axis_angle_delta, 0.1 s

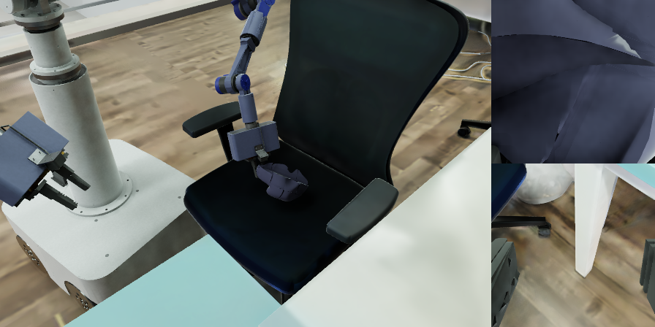R 374 -299 875, 63 34 -70, 48 -88 1, 41. L 400 247 557, 38 -18 -91, -45 -89 -1, 18. Camera 906 -510 1353, -46 62 -64, 80 60 0

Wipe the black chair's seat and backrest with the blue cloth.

right position: 0.0 0.0 0.0; gripper: 4.1
left position: 0.3 -0.1 -0.4; gripper: 0.0
